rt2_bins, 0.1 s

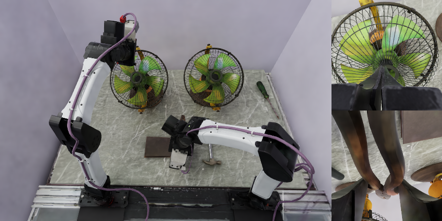R 242 -12 93, 28 13 -95, 13 98 17, 45. L 471 189 330, 79 -19 -59, -23 -97 0, 0. Camera -162 24 872, 57 4 -82, 2 -100 -3

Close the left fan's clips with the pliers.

0 129 130 124 131 127 128 255 128 128 128 128 128 128 255
